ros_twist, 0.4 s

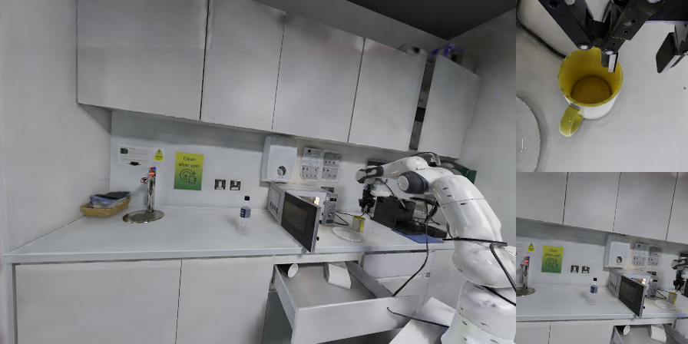R 583 -420 146, 0 -4 -100, -28 -96 4, 45. Camera -28 909 466, 86 -50 -10, -49 -86 11

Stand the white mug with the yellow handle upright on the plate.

twist: {linear: {x: 0.000, y: 0.002, z: 0.000}, angular: {x: 0.01, y: 0.01, z: 0.00}}
gripper: {position: 0.045}
